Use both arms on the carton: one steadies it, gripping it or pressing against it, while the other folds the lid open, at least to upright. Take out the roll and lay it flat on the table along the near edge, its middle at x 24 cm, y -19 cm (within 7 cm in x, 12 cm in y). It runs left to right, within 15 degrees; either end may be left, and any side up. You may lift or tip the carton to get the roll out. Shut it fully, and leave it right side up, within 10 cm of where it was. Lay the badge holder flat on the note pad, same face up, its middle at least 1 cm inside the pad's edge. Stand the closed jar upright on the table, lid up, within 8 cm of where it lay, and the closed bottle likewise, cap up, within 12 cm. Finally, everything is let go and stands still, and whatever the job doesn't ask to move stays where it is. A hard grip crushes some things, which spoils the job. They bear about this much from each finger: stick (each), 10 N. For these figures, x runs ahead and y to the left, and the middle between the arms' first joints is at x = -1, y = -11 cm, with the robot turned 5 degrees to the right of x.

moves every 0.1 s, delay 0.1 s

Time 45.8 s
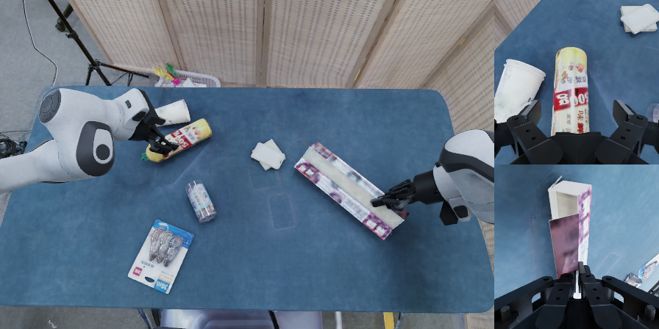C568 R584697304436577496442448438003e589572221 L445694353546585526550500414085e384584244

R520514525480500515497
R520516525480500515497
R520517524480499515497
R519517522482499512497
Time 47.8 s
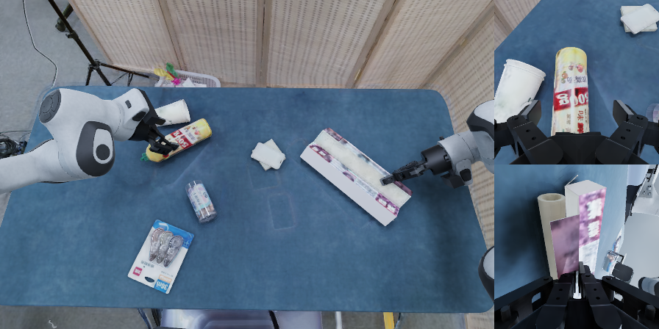C568 R597707321415547475465416459003e607618244 L445694353546585526550500414085e384584244

R510502499496499497497
R509501498496499497497
R509501498496499497497
R507501499497500498497
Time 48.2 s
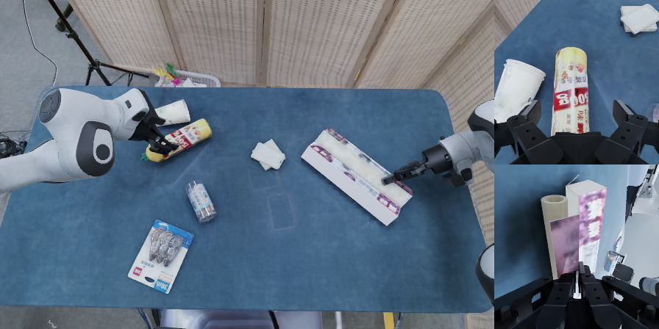C568 R598707321416547475465416460003e607620245 L445694353546585526550500414085e384584244

R505500500
R502500500
hold
hold
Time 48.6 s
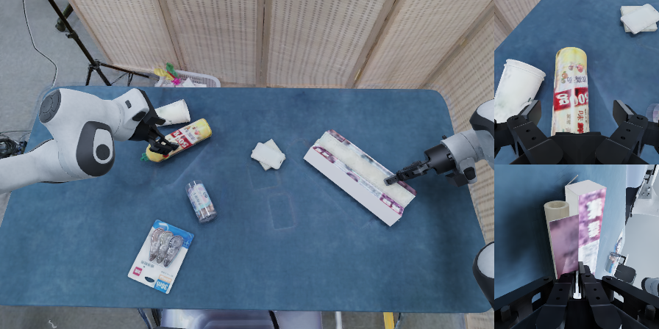C568 R600707321416548474463415462003e607621245 L445694353546585526550500414085e384584244

hold
hold
hold
hold
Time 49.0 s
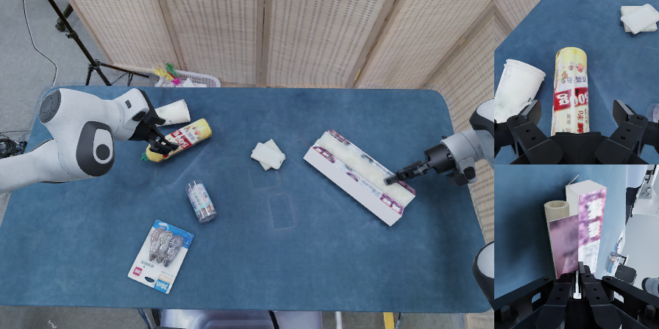C568 R600707321416548473463415462003e607621245 L445694353546585526550500414085e384584244

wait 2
R496496495503500497497
R492492491506500494497
R488488486510500491497
R486483479511499488497
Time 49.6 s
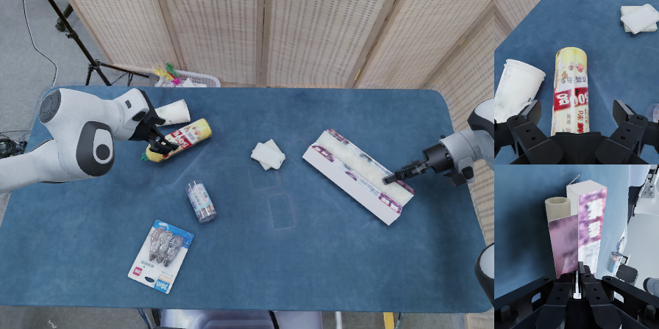C568 R599707322417550475462417460003e607618244 L445694353546585526550500414085e384584244

R485480473515499485497
R484479469517499483497
R484479466519499481497
R484478463519499481497
